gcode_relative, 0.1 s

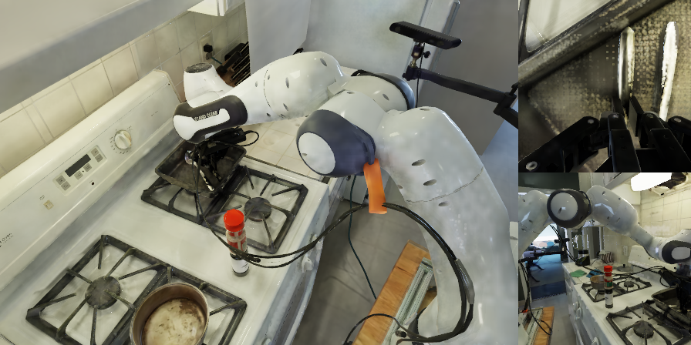R 726 -113 37, -1 1 -100, 36 93 1, 12. Camera 151 396 783, 43 -56 -71, -79 -61 0

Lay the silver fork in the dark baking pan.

G91 G1 X-0.7 Y0.0 Z-0.1 A0.0 B0.0 C0.0 S0.0
